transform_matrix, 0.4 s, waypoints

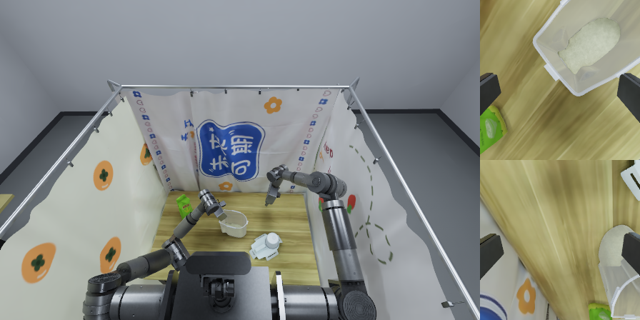R 593 -208 224, 5 18 -98, -96 28 0, 80. L 499 76 232, 23 -15 -96, -81 -58 -10, 80. Camera -124 -67 1369, 67 2 -74, 1 -100 -2
right matrix: -0.277 -0.960 0.052 0.593 -0.943 0.281 0.180 -0.208 -0.188 0.001 -0.982 0.224; gripper: 0.080
left matrix: 0.541 -0.809 0.228 0.499 -0.802 -0.578 -0.150 0.076 0.254 -0.102 -0.962 0.232; gripper: 0.080

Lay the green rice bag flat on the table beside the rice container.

right matrix: -0.276 -0.960 0.053 0.594 -0.943 0.281 0.180 -0.208 -0.188 0.000 -0.982 0.224
left matrix: 0.692 -0.718 0.078 0.579 -0.721 -0.693 0.017 0.267 0.041 -0.068 -0.997 0.274
